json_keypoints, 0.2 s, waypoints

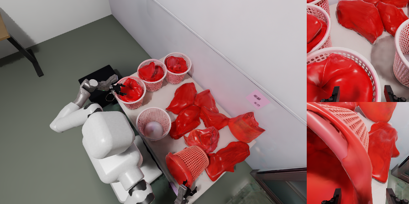R 279 -415 302, 89 12 -43, 29 -90 34, 70. L 259 445 525, 75 -30 -60, -39 -92 -3, 70. Camera 77 -215 1576, 26 37 -89, 81 -58 0
{"right": {"points": [171.9, -429.8, 353.6, 266.3, -374.6, 286.7, 292.2, -455.4, 317.5]}, "left": {"points": [170.0, 480.2, 596.6, 241.8, 403.0, 523.7, 277.0, 486.0, 526.3]}}

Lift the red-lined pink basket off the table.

{"right": {"points": [175.9, -430.2, 351.9, 270.3, -376.2, 285.4, 295.7, -453.0, 314.8]}}
